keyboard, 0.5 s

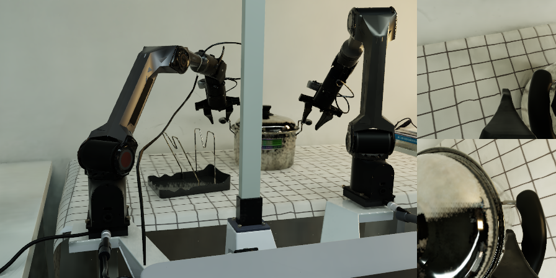R 338 183 1241, -33 87 36, 93 37 -4, 44. L 38 173 1269, 12 77 63, 99 -14 -2, 44. Camera 326, 0 19 98, 100 -1 0

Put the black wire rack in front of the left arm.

R> d12 r44 s29 i1 q1 l1 L> a10 r42 s41 q1 l1 x1
